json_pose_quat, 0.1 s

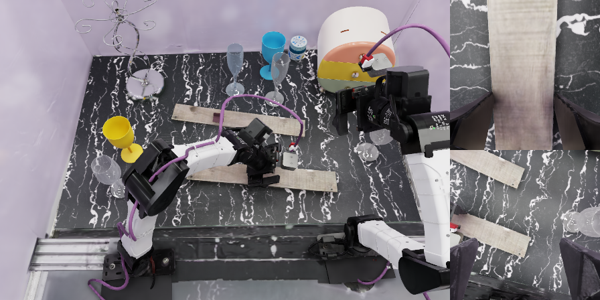R 243 -277 306, 74 12 -66, 16 -99 0, 91. L 230 -88 30, -10 -61 -78, -98 20 -3, 69. Camera -174 47 962, 47 -1 -88, -8 -100 -3
{"right": {"position": [0.243, -0.277, 0.306], "rotation": [0.032, -0.908, -0.076, -0.411], "gripper": 0.091}, "left": {"position": [0.230, -0.088, 0.030], "rotation": [0.245, 0.594, -0.734, 0.220], "gripper": 0.069}}

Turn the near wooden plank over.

{"left": {"position": [0.220, -0.077, 0.016], "rotation": [0.251, 0.597, -0.738, 0.192], "gripper": 0.051}}
